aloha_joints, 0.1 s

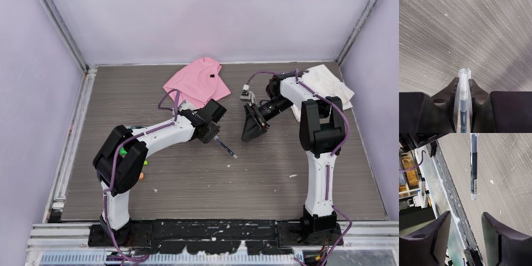R joints 9 129 99 -82 -59 -36, 309 -116 107, -33 82 -46, 34 -36 -87, 41. L joints -44 111 78 -32 -21 -86, 344 3 72, 53 -3 -85, 61 -68 41, 11. Camera -159 15 966, 49 3 -87, 0 -100 -3
[-0.776, 1.930, 1.367, -0.560, -0.361, -1.503, 0.13, 0.162, 2.255, 1.727, -1.430, -1.035, -0.620, 0.46]

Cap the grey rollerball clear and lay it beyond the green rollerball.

[-0.686, 1.957, 1.459, -0.681, -0.228, -0.974, 0.00, 0.140, 2.179, 1.653, -1.321, -0.949, -0.512, 0.47]
